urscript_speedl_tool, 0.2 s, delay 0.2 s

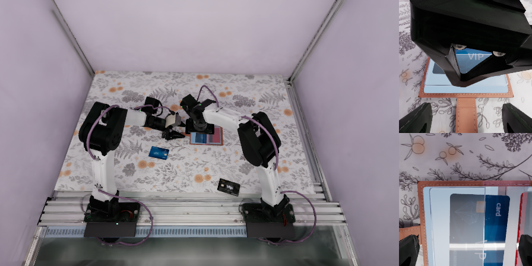R 34 811 472, 2 97 25, 100 -1 -2, 81. L -45 811 470, 90 44 -2, -2 -1 -100, 58. Camera 850, 4 87 49, 100 -4 0

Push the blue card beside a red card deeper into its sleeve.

speedl(in_tool([-0.004, -0.002, 0.014, 0.00, 0.00, 0.00]), a=5) # right
rq_move(32) # right
speedl(in_tool([-0.002, 0.001, 0.001, 0.00, 0.00, 0.00]), a=5) # left
rq_move(97) # left
